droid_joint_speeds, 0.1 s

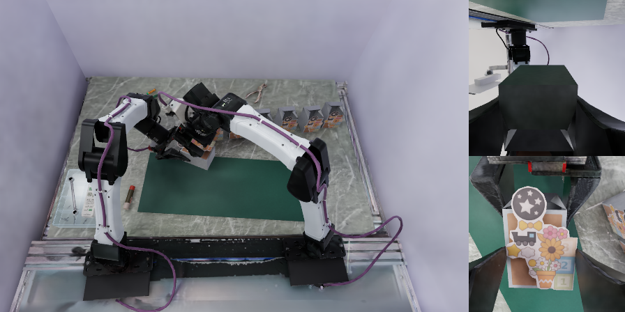R joints 47 117 113 -56 -9 -14, 312 57 185, 22 47 -85, 89 -45 -1, 73. L joints -12 127 96 -78 52 -66, 318 83 127, -36 -73 -58, 90 -44 0, 62. Camera -160 24 952, 48 -9 -87, -8 -100 6

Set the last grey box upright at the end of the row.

[0.01, 0.00, 0.00, -0.01, 0.00, 0.00, 0.24, -0.02, 0.01, 0.01, 0.04, -0.09, -0.01, 0.41]
